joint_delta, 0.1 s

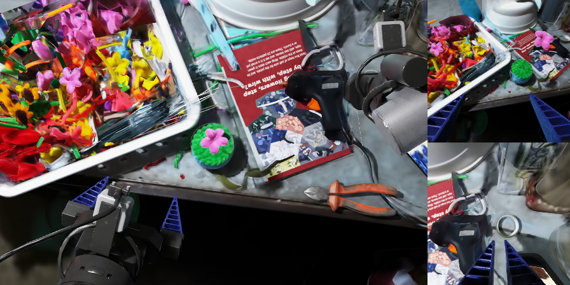R joints -45 -24 38 -74 -28 69 -59, 484 -122 75, 41 7 -91, 20 -98 1, 17. L joints 49 17 -12 -140 11 28 93, 245 220 165, 80 -12 -59, -14 -99 1, 103. Camera 178 100 1062, 17 3 -98, 15 -99 0

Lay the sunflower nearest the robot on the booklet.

R582425493282520567554501
